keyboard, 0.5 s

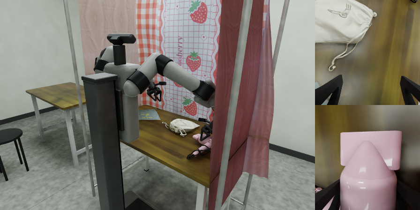R 295 613 1044, -49 87 -4, 68 41 60, 66. L 1 442 1320, 38 77 -51, -44 -33 -83, 75. Camera 651, 0 34 94, 100 0 0

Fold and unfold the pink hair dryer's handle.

R> d1 r28 x41 L> d7 r3 s1 k2 q1 l1
